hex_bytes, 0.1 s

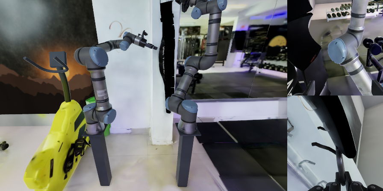R 254 -422 1252, -82 -32 47, -32 -43 -84, 12. L 125 -8 1181, 91 39 -13, -17 5 -98, 88. Camera 1275, -1 35 94, 100 4 0

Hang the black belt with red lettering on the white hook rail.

803804803800800800FFF83F7C37DC8DA7F8845000
